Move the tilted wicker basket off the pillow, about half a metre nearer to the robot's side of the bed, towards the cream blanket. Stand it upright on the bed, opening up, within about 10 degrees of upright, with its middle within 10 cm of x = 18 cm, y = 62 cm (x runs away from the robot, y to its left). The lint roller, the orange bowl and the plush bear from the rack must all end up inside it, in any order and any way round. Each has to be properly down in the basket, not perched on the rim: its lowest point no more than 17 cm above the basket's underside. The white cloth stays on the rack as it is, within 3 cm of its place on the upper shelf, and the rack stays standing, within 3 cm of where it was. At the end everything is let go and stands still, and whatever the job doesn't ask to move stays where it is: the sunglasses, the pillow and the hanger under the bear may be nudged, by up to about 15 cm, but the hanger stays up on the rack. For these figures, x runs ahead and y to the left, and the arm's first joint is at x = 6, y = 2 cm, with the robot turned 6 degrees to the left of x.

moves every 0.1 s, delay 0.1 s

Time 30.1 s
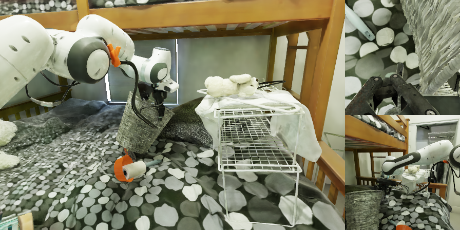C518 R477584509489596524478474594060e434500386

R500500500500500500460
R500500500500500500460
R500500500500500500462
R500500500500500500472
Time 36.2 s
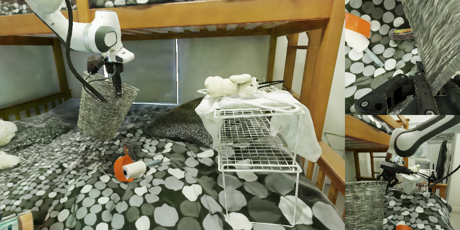C518 R436549486496596527471473592011e408458356

R499500502
R499500502
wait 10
R489502493501499497490
R477505485502498494490
R466507475503498491490
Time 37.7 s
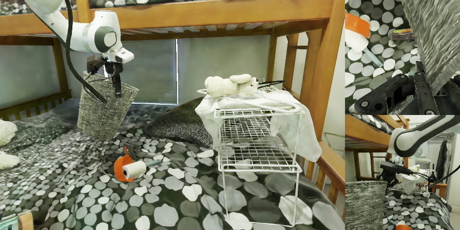C518 R435550487497596528470472591011e408457355

R469506472502498491490
R469504465501499490490
R469503461502499489490
R468503459503499487490
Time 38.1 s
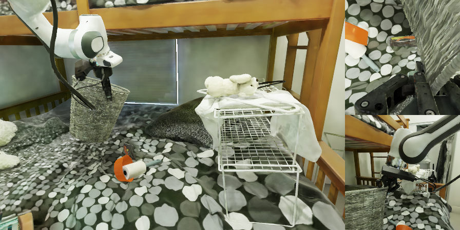C518 R424552483500595531466471589011e403455351

R474503464502500489490
R473503463502500489490
R472503463503499489490
R469503462504499488490
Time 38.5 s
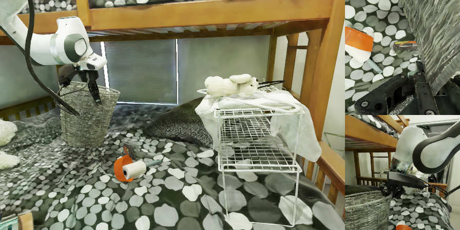C518 R414554474508594534461472588011e396452343

R475502467503499490490
R473502466503499490490
R472501466504499489490
R469502465505499488490
